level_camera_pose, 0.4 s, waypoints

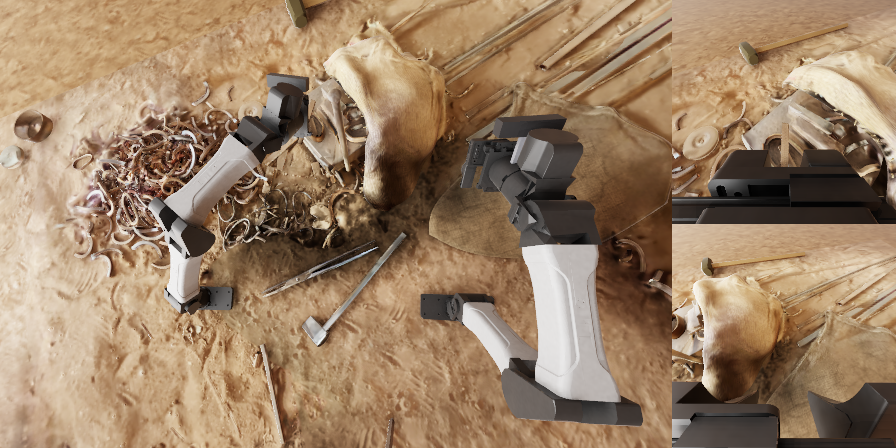R 261 584 205, 0 69 73, 100 -1 0, 74. L -165 683 397, 16 66 74, 98 0 -21, 9. Camera 794, -11 98 15, 99 11 0
R565646301500569573600499500074 L459671349516566574598500479009

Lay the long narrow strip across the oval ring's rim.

L459675350516566574598501479000
